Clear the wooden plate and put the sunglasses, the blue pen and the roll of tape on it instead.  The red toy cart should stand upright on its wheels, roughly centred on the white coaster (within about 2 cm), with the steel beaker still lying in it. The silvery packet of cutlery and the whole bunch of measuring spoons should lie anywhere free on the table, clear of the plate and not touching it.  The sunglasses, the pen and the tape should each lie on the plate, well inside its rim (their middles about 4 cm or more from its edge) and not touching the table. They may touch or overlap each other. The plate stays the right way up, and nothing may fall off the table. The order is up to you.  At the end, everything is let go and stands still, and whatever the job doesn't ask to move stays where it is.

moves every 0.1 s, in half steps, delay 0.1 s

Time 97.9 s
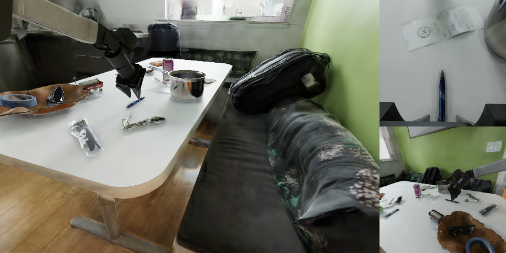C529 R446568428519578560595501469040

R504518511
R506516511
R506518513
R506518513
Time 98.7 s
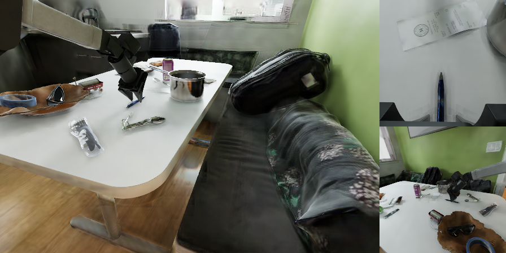C529 R447572430519578560595501469040

R504518513
R504520513
R502516513
R501516508502500500461
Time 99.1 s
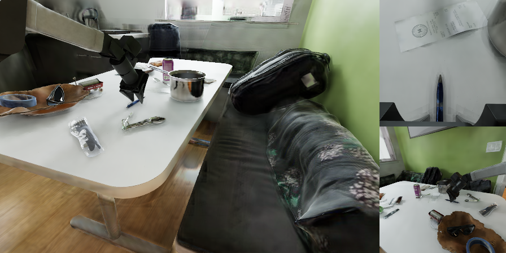C529 R448573431519577560595501469040

R500500500500500500461
R500500500500500500474
R498500500500500500493
R498502500500500500493
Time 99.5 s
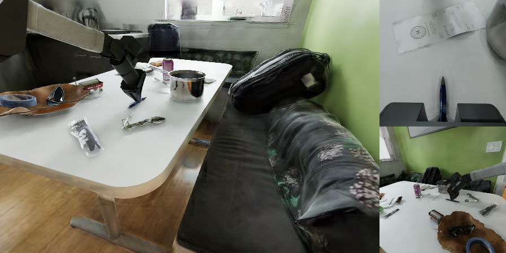C529 R448573431521577561595500468008

R492456499504494501493
R486412497508488499493
R458382494508474503493
R430356493507462505493
R441370499509468504493
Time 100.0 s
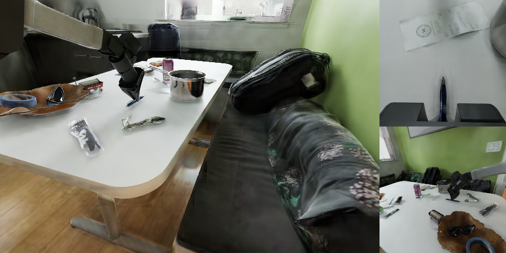C529 R446569430516578560596501473008

R431386501509468504493
R415410497507468505493
R399428487502464509493
R415446486501472508493
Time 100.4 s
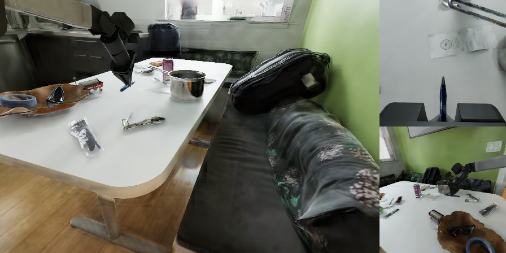C529 R438555431507575565599503486008

R413452486503470507493
R410456483503468507493
R402458478503464507493
R395452485507462507493
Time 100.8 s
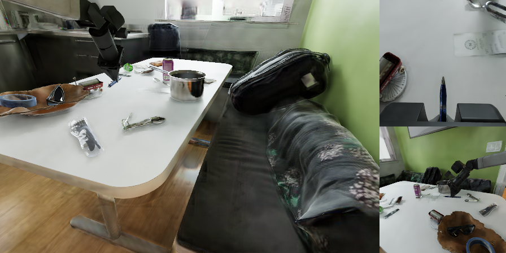C529 R427552429496576565600506500008

R389450486509460508493
R387450485511460508493
R417458489509470506493
R417464487509470506493
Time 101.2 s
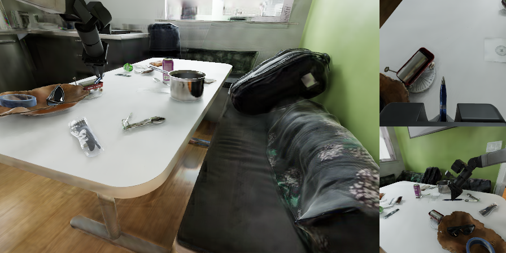C529 R412548427482575564598510517008

R415472486509470506493
R408476483509468508493
R399482487511464506493
R399486494515462507493
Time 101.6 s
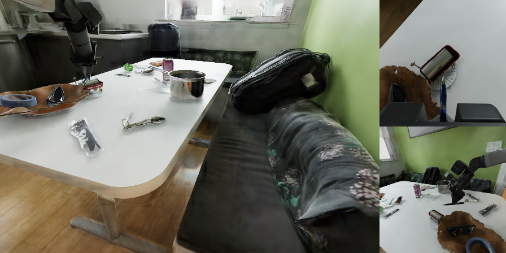C529 R401549425471575560595513529008

R408490493515466507493
R429486497515472505493
R453492500516480503493
R469494502516484503493
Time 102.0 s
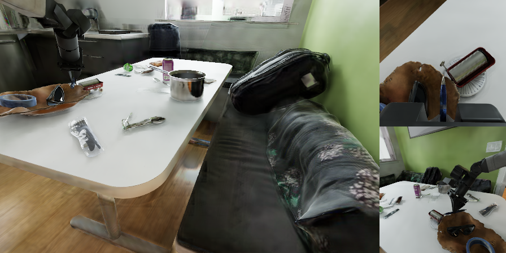C529 R388553423460573556589516543008

R477496504514488503493
R477494504514490503493
R477494506512490502493
R475496502510490502493
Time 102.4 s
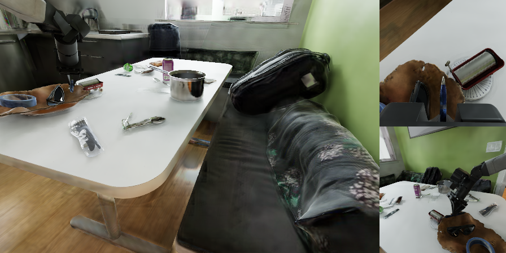C529 R387556423458571556587515546008

R477496502510490502493
R478500500510490502493
R478504498508492503493
R480500498506492503493
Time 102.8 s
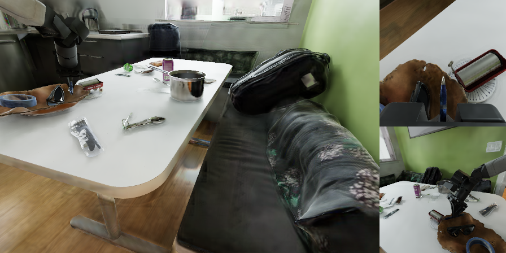C529 R385558423457570556586514548008

R482494501506492503493
R482492501506494503493
R484492501506494503493
R484492499506494503493
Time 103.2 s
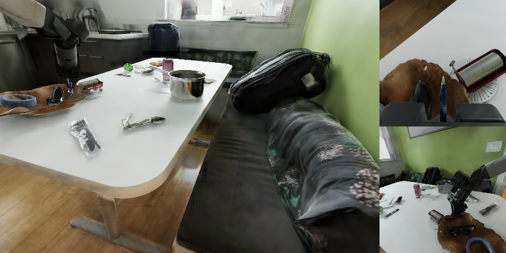C529 R385559423456570556586514549008

R484494499504494503493
R484494497504496503493
R490492498
R494492497
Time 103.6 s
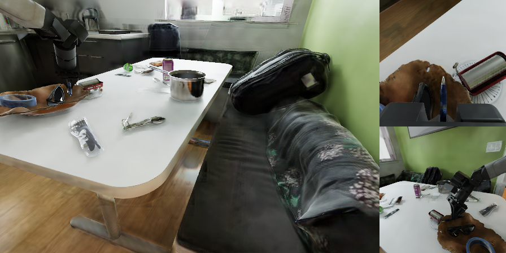C529 R383559423454569556585515551008

R500486500
R504484503
R504484503
R504490503
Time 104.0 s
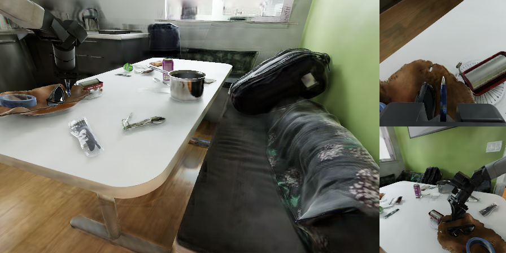C529 R383559423454568556584515552008

R502498500
R502504498
R502504498
R502504498
R502504498
R502504498
R500504498
R500504498
R500504498
R500504498
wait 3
R502514502
R501522504502500498493
R501532504
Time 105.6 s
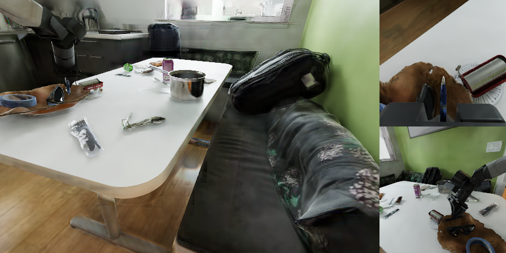C529 R383557424454568557584514552008

R500538502500500500493
R502534502
R501530504498500500493
R501530504498500500515
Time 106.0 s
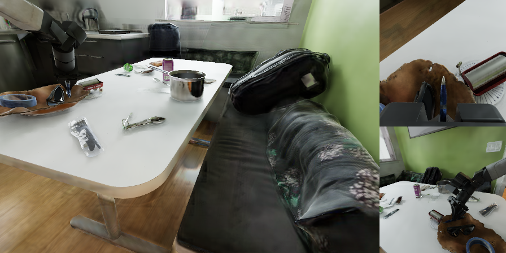C529 R382560423454567558584513552008

R500528502498500500515
R502528502498500500514
R500528500
R500526500
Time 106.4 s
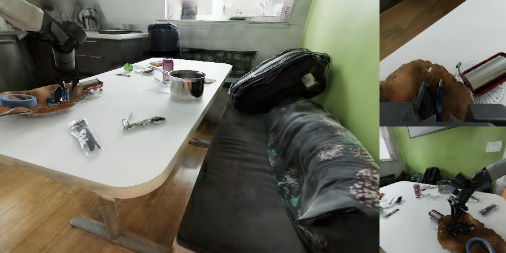C529 R383560423454567558584513552021

R500526500
R500526500
R517486477
R535442454
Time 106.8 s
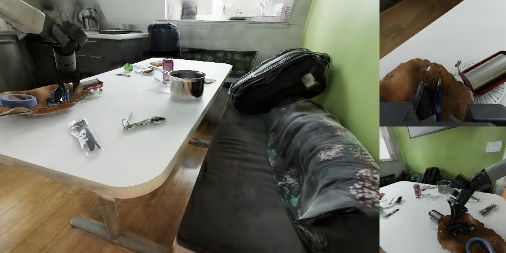C529 R383562423454567558584513552021

R538398436498500500540
R544356425502500498540
R530368449506498499540
R514366446506496499518
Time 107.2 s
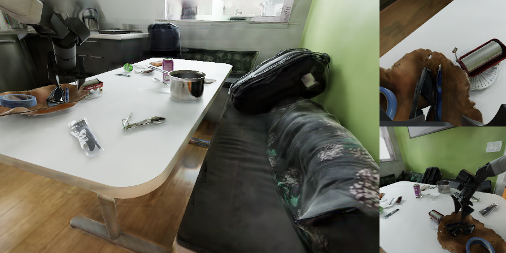C529 R389554415455570556586515550063

R507370442504494501505
R505360428
R510336423
R511364443506496499500
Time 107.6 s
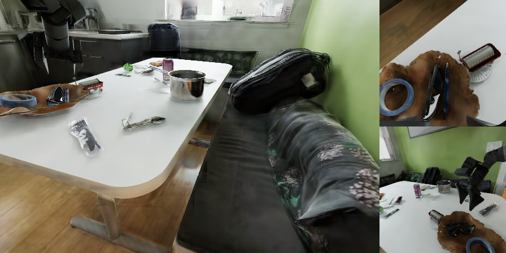C529 R390540408454570555585516550074

R503406460506496499500
R493452472
R490476478
R491476484
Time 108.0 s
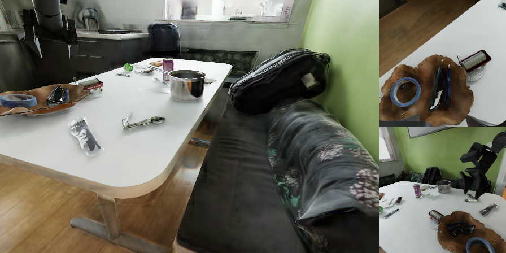C529 R392528404455569557585514551074

R494474489
R495474493
R498472498
R500474500506500499500
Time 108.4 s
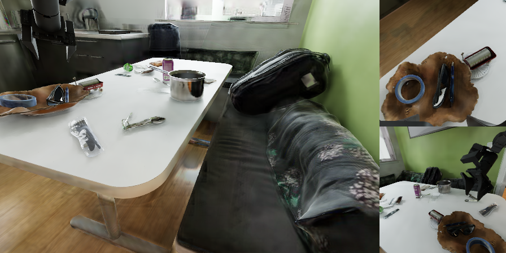C529 R391528402453569555584516552074

R502478502506500499500
R502488502
hold
R504506501
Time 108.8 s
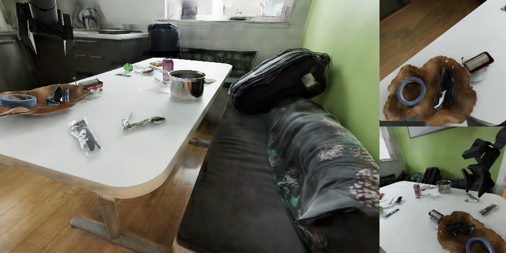C529 R391524402453568557584514553074

R504506501
R502506500
R502506500
R502506500
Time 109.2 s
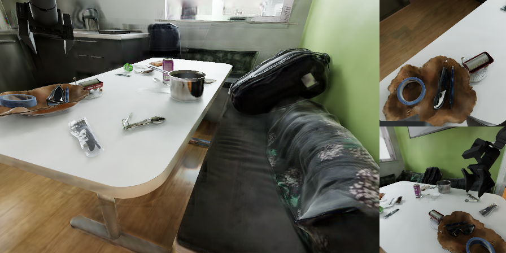C529 R391524402453568557584514553074

R502506500
R502506500
R500506500
R500506500
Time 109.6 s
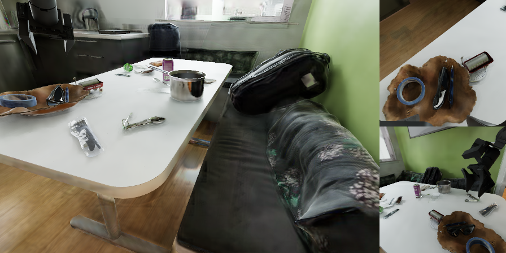C529 R391524402453568557584514552074

R500506500
R500506500
R500504500
R500504500
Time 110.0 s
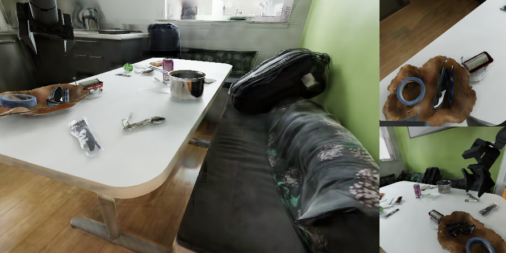C529 R392524402453568557584514552074

R500504500
R500504500
R500504500
R500504500
R500504500
R500504500
R500504500
R500504500
R500504500
R500504500
done
